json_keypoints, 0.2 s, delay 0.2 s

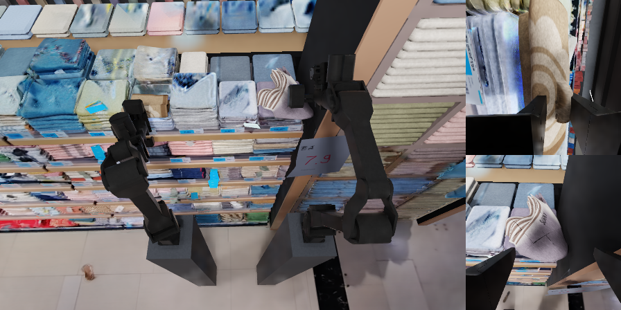R 348 -223 286, 76 1 -65, 3 -100 2, 86. L 411 342 122, 95 3 -30, 30 2 95, 16. Camera -197 27 872, 50 -1 -87, -2 -100 0
{"right": {"points": [257.1, -223.8, 363.7, 346.5, -169.8, 284.5, 349.6, -275.3, 286.5]}, "left": {"points": [296.8, 338.4, 158.5, 416.5, 342.8, 139.2, 405.5, 341.9, 104.6]}}

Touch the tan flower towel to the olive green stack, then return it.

{"right": {"points": [257.0, -223.7, 363.7, 346.6, -169.7, 284.8, 349.7, -275.2, 286.6]}, "left": {"points": [341.0, 336.6, 232.6, 457.5, 340.8, 200.2, 445.9, 340.0, 172.5]}}
